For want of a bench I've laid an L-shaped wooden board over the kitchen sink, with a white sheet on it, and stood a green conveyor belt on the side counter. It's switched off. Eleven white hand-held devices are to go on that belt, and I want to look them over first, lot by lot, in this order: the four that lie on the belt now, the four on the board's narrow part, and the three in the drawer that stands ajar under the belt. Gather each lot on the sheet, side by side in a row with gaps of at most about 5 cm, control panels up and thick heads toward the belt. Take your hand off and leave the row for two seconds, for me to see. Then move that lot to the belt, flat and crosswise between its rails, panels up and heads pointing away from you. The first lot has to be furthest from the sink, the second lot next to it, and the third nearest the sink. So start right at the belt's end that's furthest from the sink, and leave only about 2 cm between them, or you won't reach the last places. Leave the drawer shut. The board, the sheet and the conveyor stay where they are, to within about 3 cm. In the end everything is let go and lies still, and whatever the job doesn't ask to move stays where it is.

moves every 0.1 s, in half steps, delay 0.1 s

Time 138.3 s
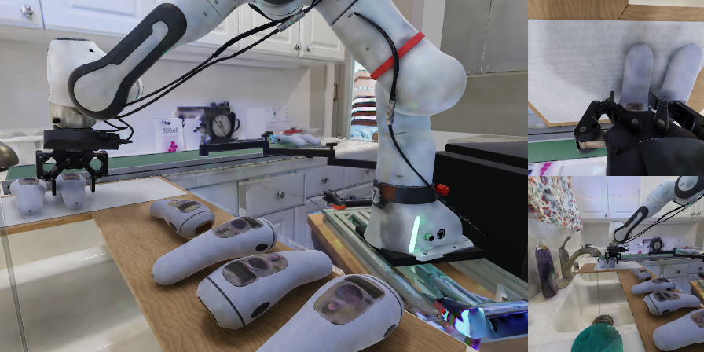C513 R383553432479596516420492441076e506443417

R496500503500500500460
R496500503500500500460
R496500503500500500460
R498500504500500500460
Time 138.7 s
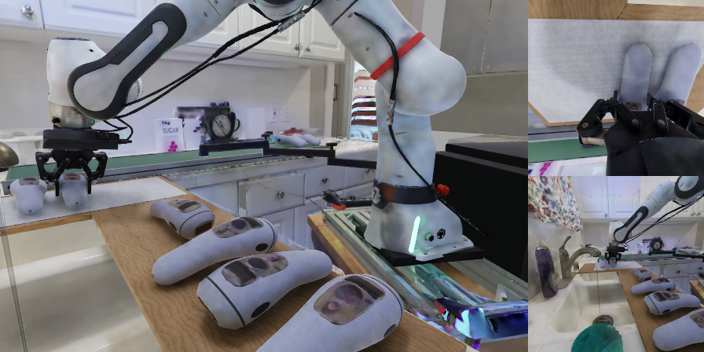C513 R383553432478596516420491441061e506443417

R498502504500500500460
R498502504500500500460
R498502504500500500460
R498502504
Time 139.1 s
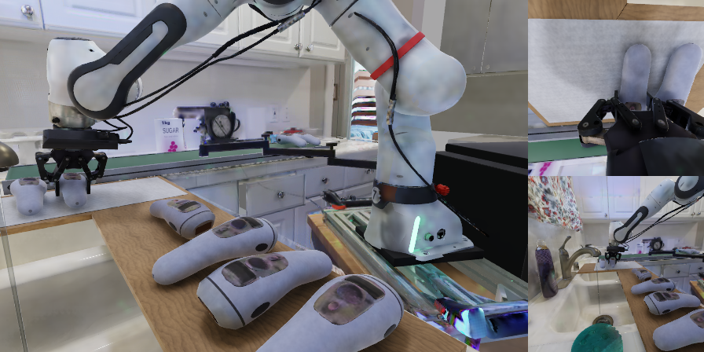C513 R383553432478596516420491441060e506443417

R498502504
R498502504
R498502504
R496488503
R496476500
R498440495
R503404486
R512374479
R521354470
